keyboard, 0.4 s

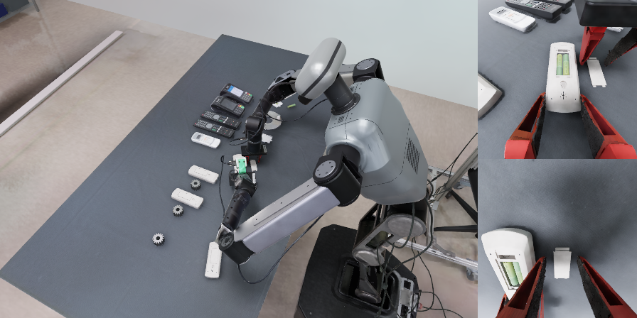R 66 1152 956, 0 100 0, 99 0 12, 41. L 12 1155 879, -7 65 76, 100 0 9, 49. Camera 1167, 0 76 64, 100 0 0

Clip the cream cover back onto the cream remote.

R> f1 w2 x1 L> x44
